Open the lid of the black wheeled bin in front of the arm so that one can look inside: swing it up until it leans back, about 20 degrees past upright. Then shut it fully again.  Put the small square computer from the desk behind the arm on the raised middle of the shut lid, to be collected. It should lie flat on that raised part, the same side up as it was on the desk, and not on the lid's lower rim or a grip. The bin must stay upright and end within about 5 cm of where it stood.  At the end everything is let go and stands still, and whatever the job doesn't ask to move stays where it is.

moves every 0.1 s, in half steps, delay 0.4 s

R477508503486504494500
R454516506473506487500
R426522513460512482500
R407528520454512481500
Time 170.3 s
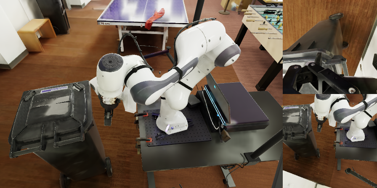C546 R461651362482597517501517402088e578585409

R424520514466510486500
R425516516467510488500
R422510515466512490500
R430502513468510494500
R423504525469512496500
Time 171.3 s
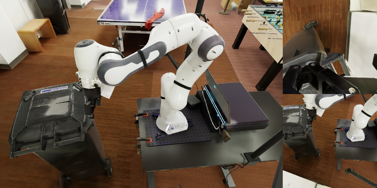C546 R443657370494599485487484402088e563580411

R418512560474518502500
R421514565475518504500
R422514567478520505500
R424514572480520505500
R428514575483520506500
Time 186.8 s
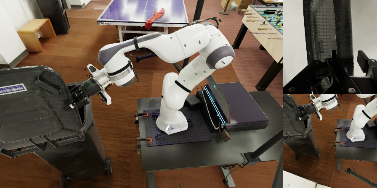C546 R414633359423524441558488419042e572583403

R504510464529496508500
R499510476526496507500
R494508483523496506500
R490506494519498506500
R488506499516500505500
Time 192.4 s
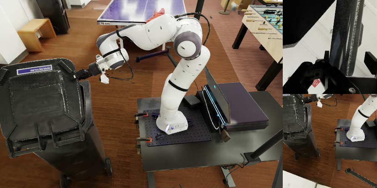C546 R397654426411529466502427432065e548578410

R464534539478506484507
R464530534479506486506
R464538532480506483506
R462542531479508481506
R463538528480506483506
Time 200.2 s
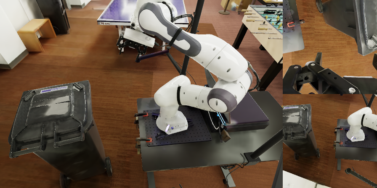C546 R483618433468595502405468505088e585608363

R606402514488546477500
R607404515487546480500
R607404517486548482500
R569428512489534488500
R530452507495518494500
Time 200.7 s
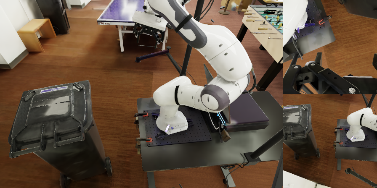C546 R507602433487599506407486534088e579605362

R499474503496506497500
R488488499
R489492496
R489494496
R491494496
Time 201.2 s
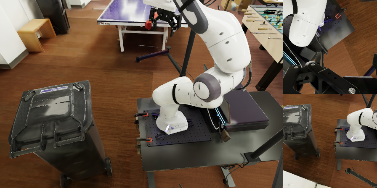C546 R524589435497600502417496555088e573598366

R491496496
R494498496
R495500498
R496502497
hold
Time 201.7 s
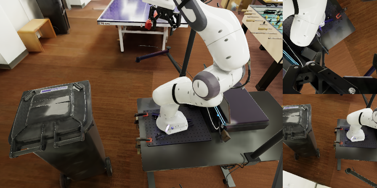C546 R524588436498600502417497556088e572597367

hold
hold
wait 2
R538478505498516496500
R580454511496532496500
R602440520497540495500
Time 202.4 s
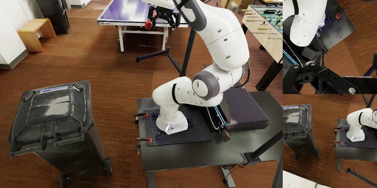C546 R523588435498600502417497555088e571597367

R606436527498540496500
R598438529500538496500
R568454524500528496500
R567456522503528496500
R574454523504530498500
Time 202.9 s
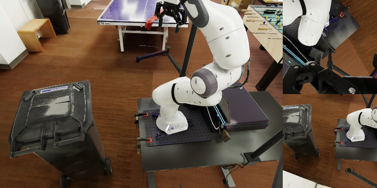C546 R532583435499600500425499566088e570595368

R589450525504534498500
R571460520504526498500
R573460521504528500500
R577458524507530501500
R590456526509534500500
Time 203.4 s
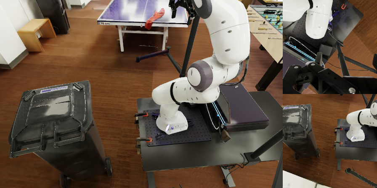C546 R545576439498600500438499579088e568592372

R571464520507526501500
R573466521507526501500
R580466525509528500500
R594464531511532499500
R575470525509524500500
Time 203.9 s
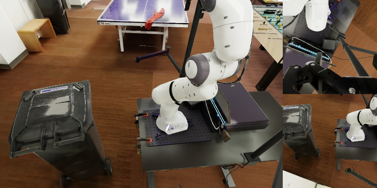C546 R558569442496600504453494588088e566590376

R578474530509522500500
R584476538511524499500
R597476545513526500500
R581480540513520498500
R583486543512518496500
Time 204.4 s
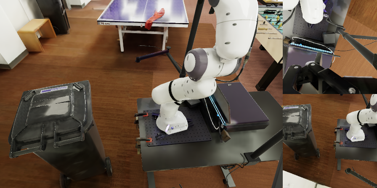C546 R571565445495599509468489594088e566588379

R587490548513516495500
R598494556513516495500
R581496544511512495500
R581502549509508495500
R582508555508508494500
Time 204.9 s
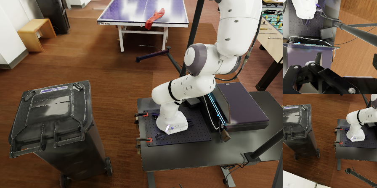C546 R583563450494599515482484597088e567587382

R591514564508508494500
R575512551506504495500
R572522553504500494500
R574530557504498494500
R581538567503498492500
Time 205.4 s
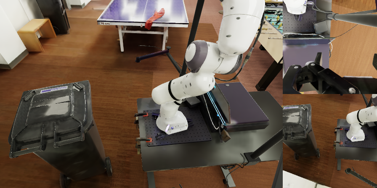C546 R595564458495598520491480597088e568586384

R567534553503498492500
R567540556501496493500
R566546559499494494500
R572554567498492492500
R561546554498494492500
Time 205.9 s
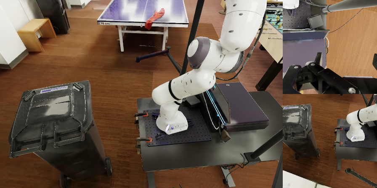C546 R605568467495598522494478597088e571586387

R560550557496492493500
R559552560496490493500
R566560568496490493500
R557550554496492493500
R553554556495490491500
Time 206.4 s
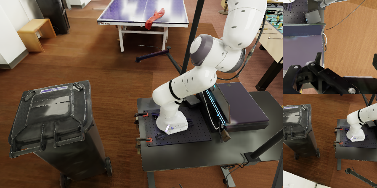C546 R613575476495598520493480598088e574586391

R554558558495488491500
R559566567495488491500
R551556552495490491500
R550560553494490492500
R549564556493488490500
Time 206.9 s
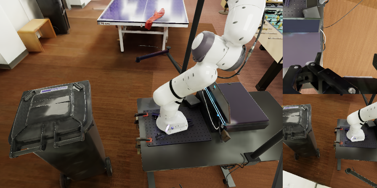C546 R619582484495598517491483598088e576586395

R553572565493486490500
R547560552493488490500
R545564553493488490500
R544568556491488491500
R548576563491488491500
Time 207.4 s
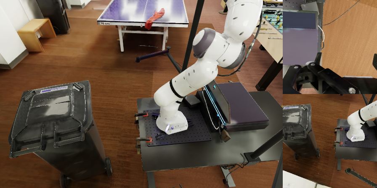C546 R625591493495599513487486598088e578586399

R541564551493490490500
R540568552491488491500
R538572553490488489500
R541582560490488489500
R535566547493490490500
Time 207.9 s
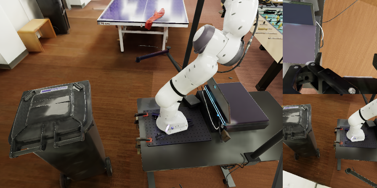C546 R629603504495600508482492598088e580587407

R533572548491490491500
R532576549490490489500
R533586557488488490500
R528572546491488491500
R524576548491490491500
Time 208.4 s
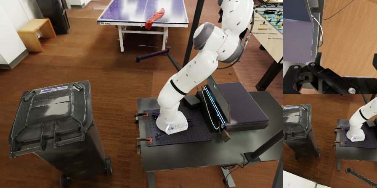C546 R632614512496600502479497598088e582587414

R523580549491492491500
R522592556489492492500
R518580549492494493500
R511588553491496496500
R507594553491498496500
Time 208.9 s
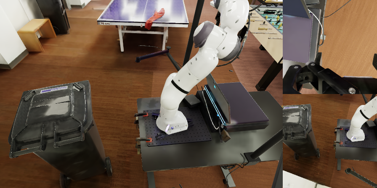C546 R634624519498600496477503597088e584589420

R505604558491500496500
R505588549494498496500
R499592547494500496500
R494596546491504496500
R489604548490506494500
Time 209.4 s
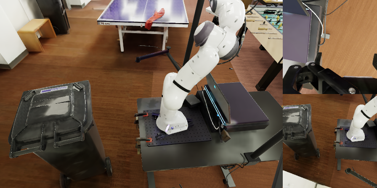C546 R634634526501599490477510597088e587592427

R490590543493504495500
R483592542493506495500
R479596538491510496500
R473604536491512496500
R481590532493508495500
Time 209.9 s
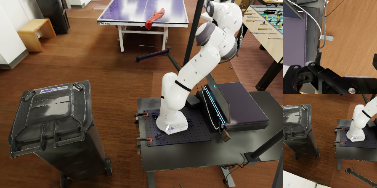C546 R632648533502599483482517597088e590596433

R474594529491510496500
R468596525491514496500
R459604525489518496500
R468590521494512496500
R463592516492514497500
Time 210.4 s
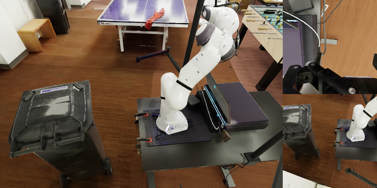C546 R626660537500597478491522597088e592600439

R459594512492516497500
R450602507490520498500
R457588508493514499500
R452590502491516500500
R447592498490520503500
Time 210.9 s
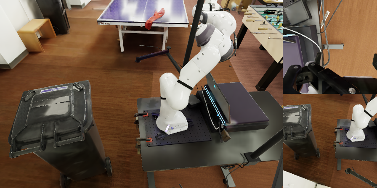C546 R620671539498596472502528596088e593603443

R443596493490522503500
R448586495491516505500
R453580492491514505500
R457572490493512504500
R461568490494510505500
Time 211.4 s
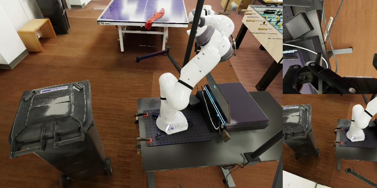C546 R612683539494594466517534592088e595605445

R464562491494508505500
R469558491496506504500
R470552495497504504500
R471550497497504504500
R471548497498504505500
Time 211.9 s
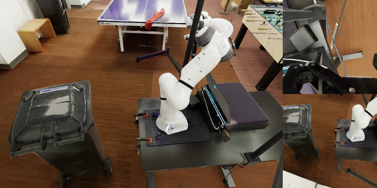C546 R606692536490592461527540588088e596608447

R473548496498502505500
R473548496498502505500
R477544498
R478538500
R481534503
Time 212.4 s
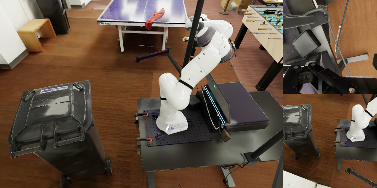C546 R603696534487590459531543585088e597608447

R483532502
R483532502
R483532502
R485528501
R489520501
